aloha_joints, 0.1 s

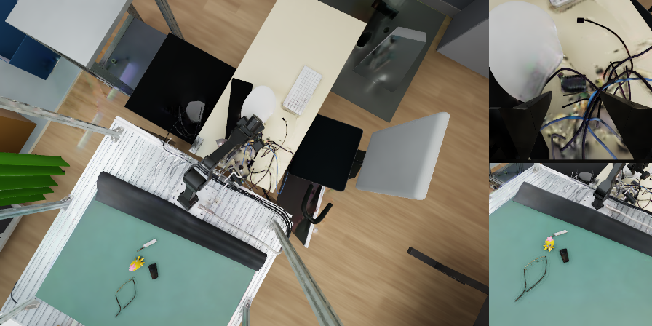R joints 12 124 90 -30 4 12, -92 500 44, -2 44 -90, 100 -2 -3, 78. Camera 42 332 969, -4 3 -100, 58 81 0
[0.206, 2.172, 1.570, -0.521, 0.072, 0.215, 0.91]

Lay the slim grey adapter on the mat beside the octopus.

[0.208, 2.236, 1.572, -0.459, 0.074, 0.206, 0.91]
